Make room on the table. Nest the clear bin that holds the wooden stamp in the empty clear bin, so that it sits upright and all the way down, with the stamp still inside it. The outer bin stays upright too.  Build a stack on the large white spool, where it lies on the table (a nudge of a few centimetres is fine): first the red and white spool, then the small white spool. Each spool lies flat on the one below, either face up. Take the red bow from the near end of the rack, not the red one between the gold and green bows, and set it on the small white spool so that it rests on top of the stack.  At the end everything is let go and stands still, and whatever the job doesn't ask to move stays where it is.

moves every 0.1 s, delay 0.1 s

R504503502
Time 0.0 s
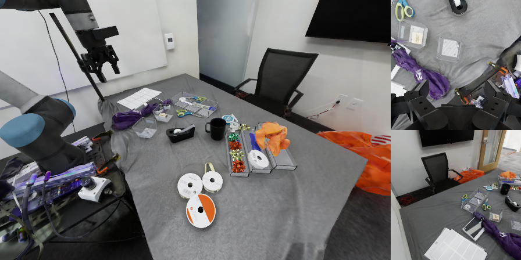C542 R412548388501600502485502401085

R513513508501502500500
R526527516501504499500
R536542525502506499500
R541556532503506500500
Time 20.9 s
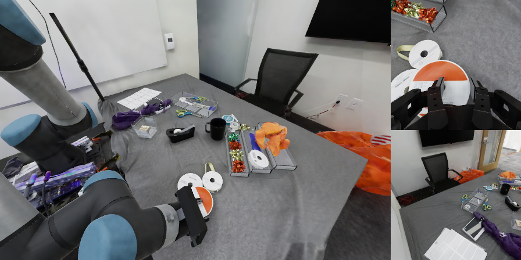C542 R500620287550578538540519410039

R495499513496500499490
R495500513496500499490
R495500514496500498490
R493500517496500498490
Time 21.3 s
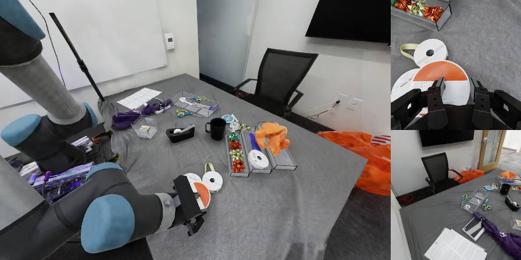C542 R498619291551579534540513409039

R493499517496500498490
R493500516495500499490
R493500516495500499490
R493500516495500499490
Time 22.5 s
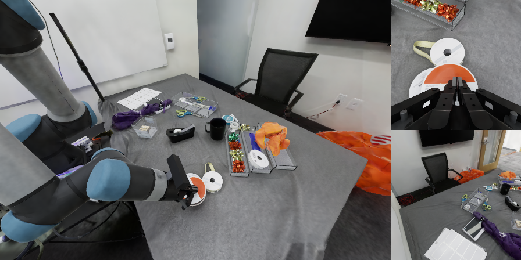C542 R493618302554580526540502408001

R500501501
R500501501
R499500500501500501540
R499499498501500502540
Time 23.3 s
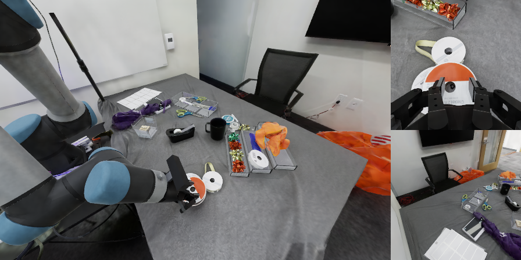C542 R493617301552581528541506409044

R500498497
R501498499
hold
hold
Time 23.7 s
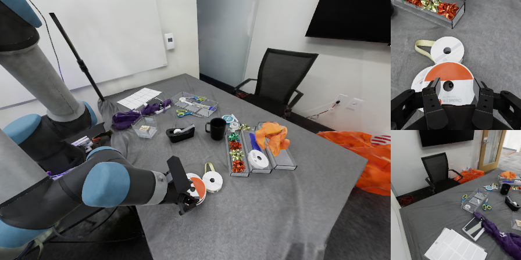C542 R493616300551581528540507409051

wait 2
R502502497
R504504494500500499500
R504505494
R503506496
R503507497
R503508497
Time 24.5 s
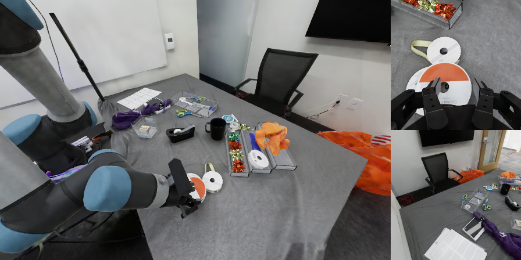C542 R494618298551581528540506409051

R502507498500500499500
R501506500
R501506500
R501506501
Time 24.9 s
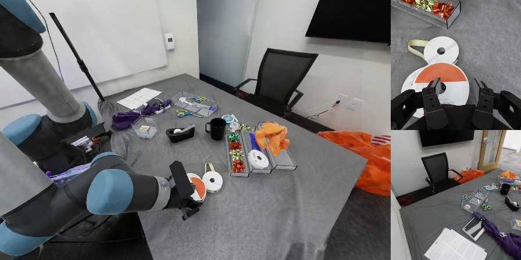C542 R495619298552580528541505409051

R501506501
R501506501
R500506500
R500505500
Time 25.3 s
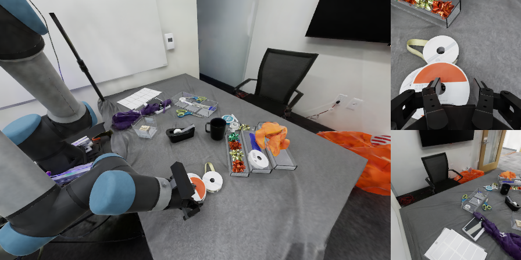C542 R496620298552580528541506409051

R500504501
R500503501
R500503500500500500460
R500503500500500500460
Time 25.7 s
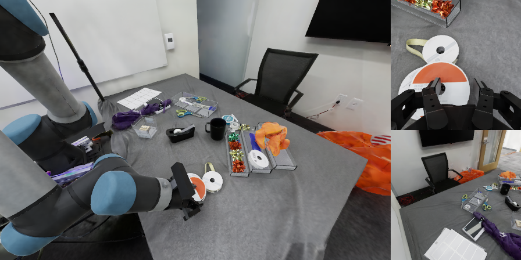C542 R496621298552580528541506409051

R500503500500500500460
R499502501501500501461
R499502501501500501461
R499502500500500501461
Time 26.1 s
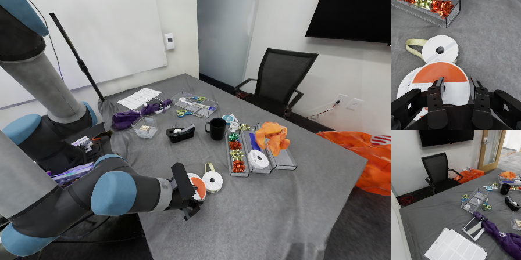C542 R496621298552580528541506409039

R499502500
R499502500
R499502501
R499502501
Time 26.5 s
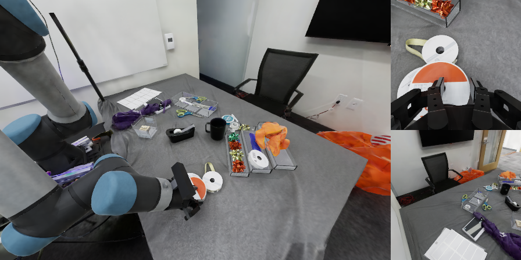C542 R496621298552581528541505409039

R499499500
R499497501
R499494501
R499491500
R500493500
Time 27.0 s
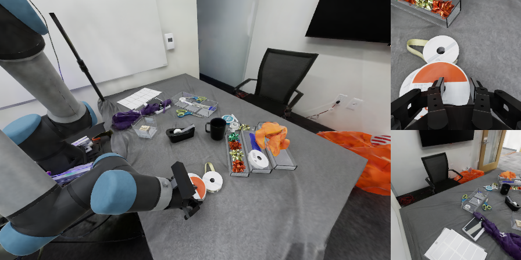C542 R496620298552581528541506409039

R500496500
hold
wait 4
R498498505498500501490
R496498510497500503490
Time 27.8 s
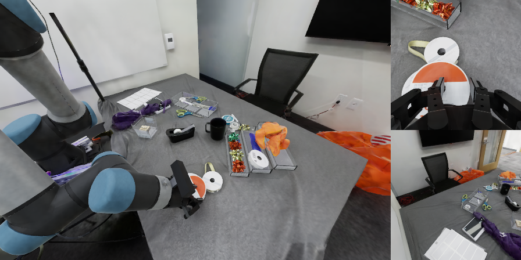C542 R495619298552581528540506409039

R496499509497500503490
R496500509
R496500511
R497499510
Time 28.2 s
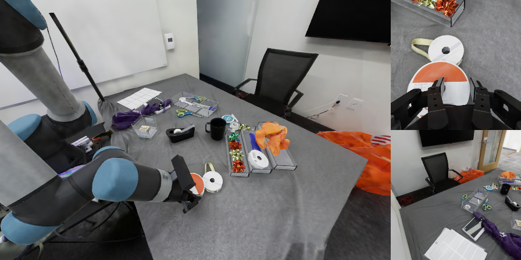C542 R494619301549583526540504409039

R497501509
R497503508
R497503509
R499503505
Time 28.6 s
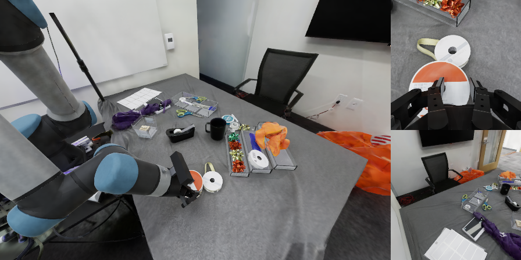C542 R493619304549583526540504409039

R499503502
R499503501
R499503501
R500502501500500500514
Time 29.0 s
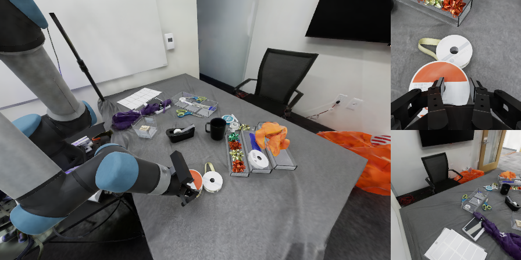C542 R493620305550583525540504409039

R500502501500500500512
R499502501500500500512
R499502501501500500507
hold
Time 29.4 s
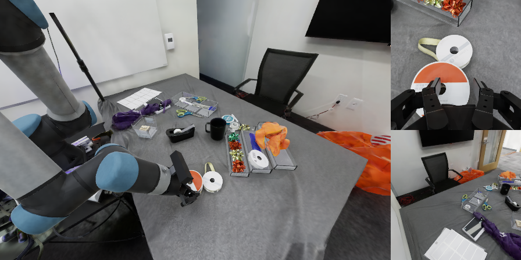C542 R493620305550583525540504409051

hold
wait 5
R500497499
R500494499
R499489499
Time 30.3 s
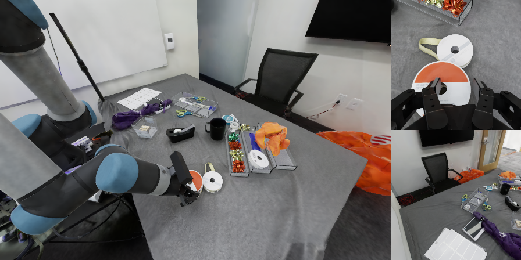C542 R493620305550583526540505409051

R498485498
R497482497
R496482497
R497488499
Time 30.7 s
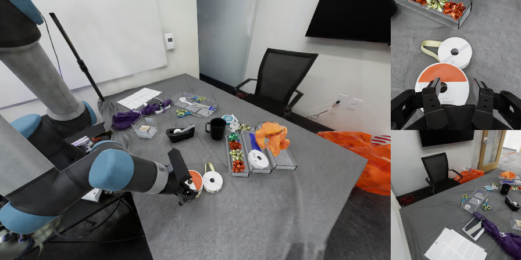C542 R492615305550583526540505409051

R499494500
hold
hold
R509501502499501501500
R531505507498504502500
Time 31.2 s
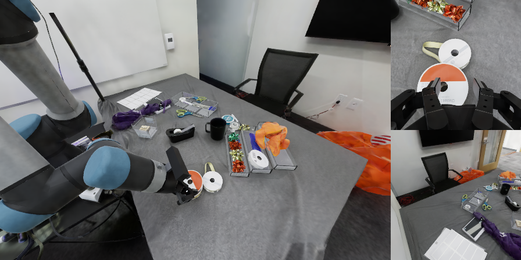C542 R492614305550583526540504409051

R552509513497507503500
R550509514498507503500
R527505509499504502500
R507502503
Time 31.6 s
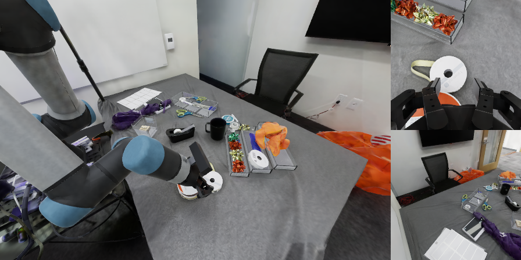C542 R506616308548585520533503406051

hold
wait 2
R504504500500500500491
R508508501500500500491
R511511501500500499492
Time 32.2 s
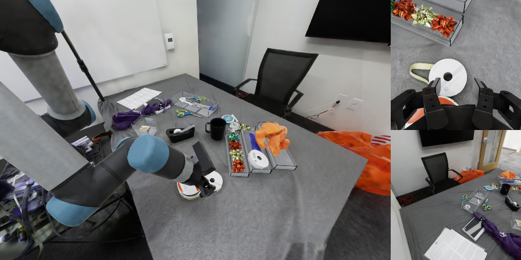C542 R508617309548585520533503406046

R510511501
R509512501
R509513502
R508514502
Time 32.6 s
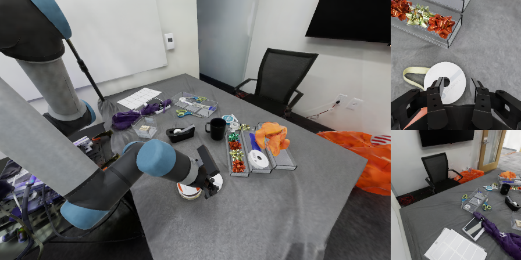C542 R511621309549585520533503406042

R507514502
R505511501
R504508501
R502505500
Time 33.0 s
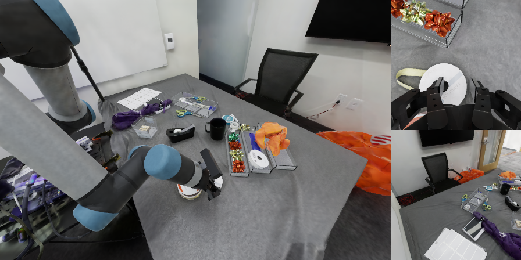C542 R513626309549585520533503406042

R502504501
R501503500
R501503500
R501502500
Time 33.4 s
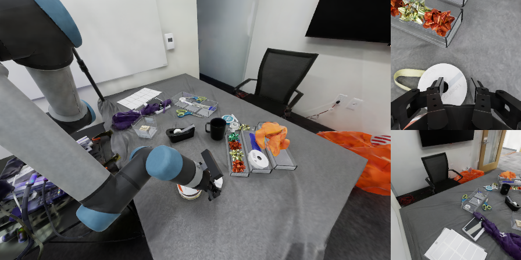C542 R514627310549585520533503406042

hold
R501500500501500500460
R501500499501500500460
R501500500500500500460
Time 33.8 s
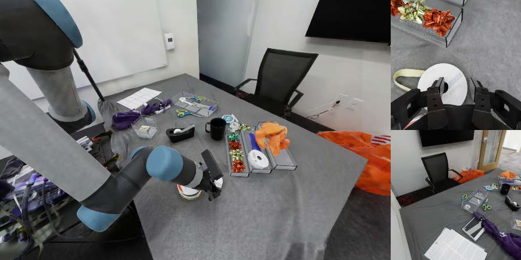C542 R514627310549585520533504406036

R500501500500500500469
R500501500500500500469
R499501500500500500469
hold
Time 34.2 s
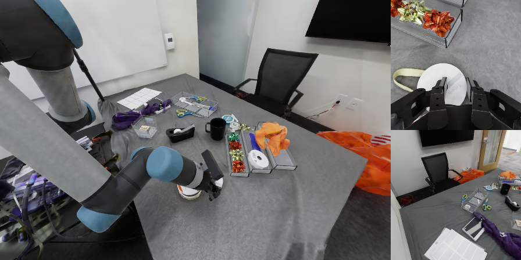C542 R514627310549585520533503406031

hold
hold
hold
R502495500
R504490500
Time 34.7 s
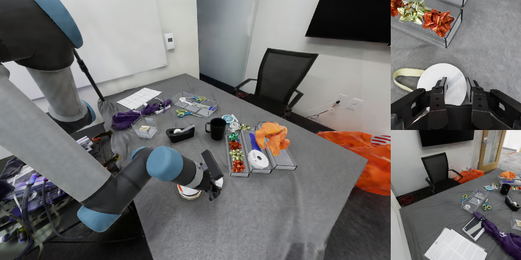C542 R514627310549585520533503406031

R505489500
R503487500
R502483500
R502479500
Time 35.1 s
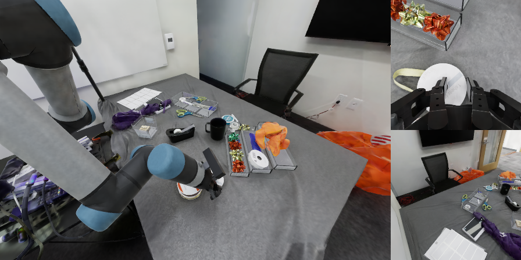C542 R515625310548585520533504406031

R502479500
R502479500
R502478500
R502478500
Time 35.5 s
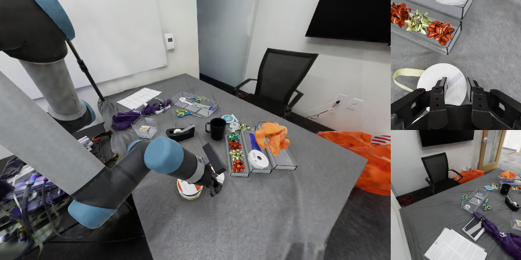C542 R515619310548585520533504406031

R503479500
R503485500
R503491500
R502495500
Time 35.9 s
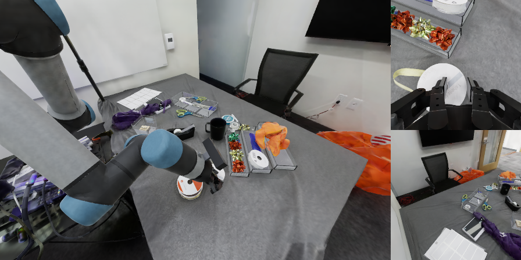C542 R515614310548585520533504406031

R502495500
R502495500
R502495500
R501496500
R501497500
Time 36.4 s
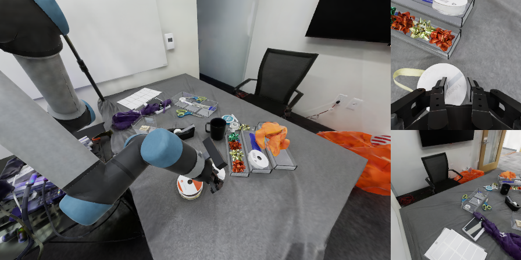C542 R515614310549585520533503406031

R501498500
hold
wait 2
R494500499
R488500498
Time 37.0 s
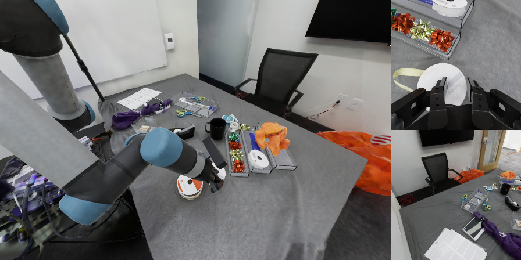C542 R515613310549585520533503406031

R483500497501500501490
R483500496
R483501496
R483501496500500501490
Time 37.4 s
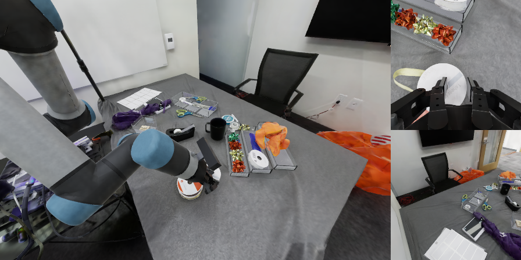C542 R510613309549585521533504406031

R486501497
R486501497
R485502497500500501490
R482502497
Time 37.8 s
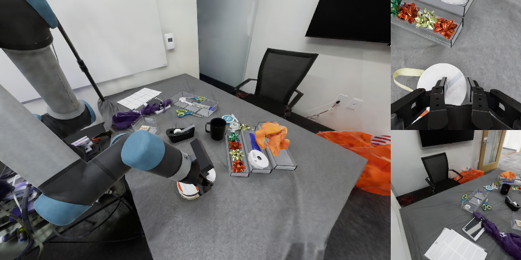C542 R505613308548585521533504406031

R482501497500500502490
R482501497
R482501496
R485502497
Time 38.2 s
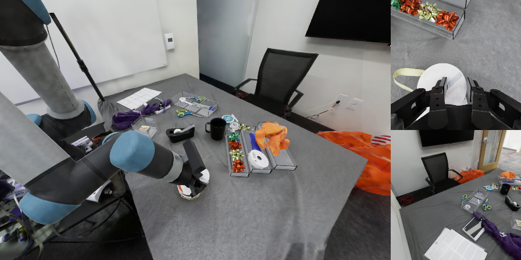C542 R500612307547586521533505406031

R486502497
R486502497
R485504497
R486506498
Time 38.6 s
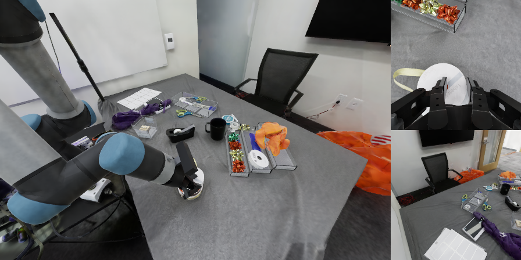C542 R495613306547586521533505406031

R491505499
R495504499
R498503499
R498504499
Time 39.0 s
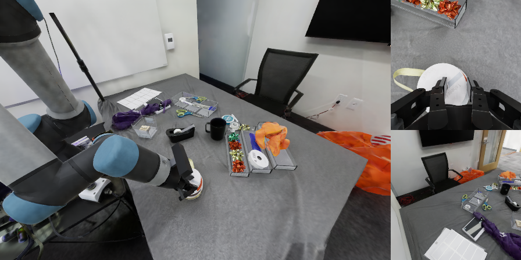C542 R492614306547586520533504406031

R498504500
R498504500501501501514
R498504500501501501511
R498504500501500501511
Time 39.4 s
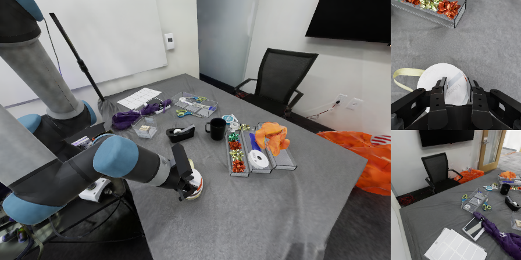C542 R492614305547586520533505406033

R499503500500500501506
hold
hold
hold
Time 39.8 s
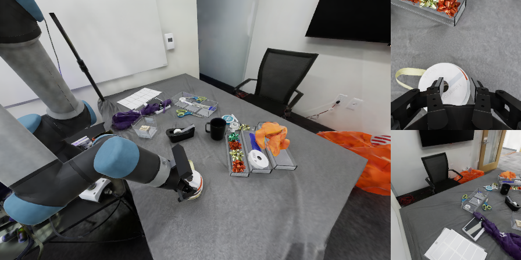C542 R492615305546586520532505405042

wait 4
R500497500
R500494500
R499488500
R498484499
R497481498
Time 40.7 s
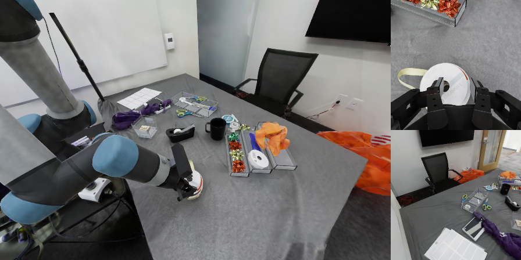C542 R491613306546587521532506406042

R496481497
R496481497
R498486498
R499492499
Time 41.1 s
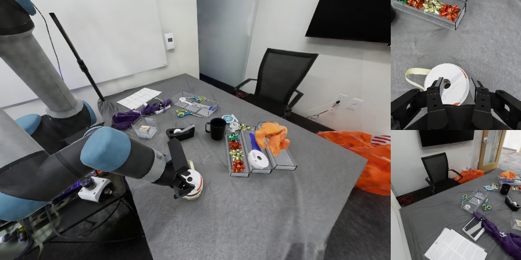C542 R490607305545587521532506406042

R500497499
R500497499
R500497500
R500498500
hold
